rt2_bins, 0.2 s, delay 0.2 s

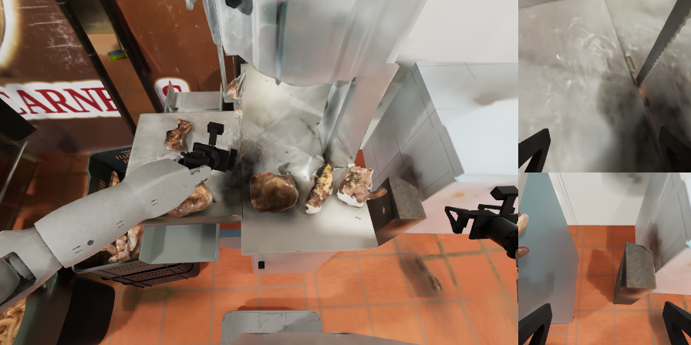R 413 -500 233, 76 3 -65, 4 -100 0, 89. L 628 187 188, 67 -15 -72, -24 -97 -2, 88. Base. Head 0 61. Camera 160 59 890, 49 0 -87, 0 -100 0

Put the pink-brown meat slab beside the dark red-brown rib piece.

0 128 128 128 128 128 128 3 114 86 123 128 129 120 0 128 128 128 128 128
